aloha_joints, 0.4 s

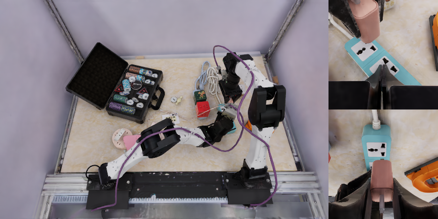R joints 7 119 101 -72 1 -4, 362 -266 99, -1 -1 -100, 19 -98 0, 28. L joints -70 144 97 27 -35 -11, 308 -260 49, 81 -52 -28, -54 -84 0, 0. Camera -173 22 982, 49 3 -87, 0 -100 -4
[-1.215, 2.506, 1.687, 0.479, -0.618, -0.194, 0.00, 0.130, 2.070, 1.759, -1.262, 0.023, -0.072, 0.32]

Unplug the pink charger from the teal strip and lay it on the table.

[-1.216, 2.500, 1.671, 0.425, -0.615, -0.201, 0.00, 0.128, 2.067, 1.819, -1.319, 0.021, -0.071, 0.00]
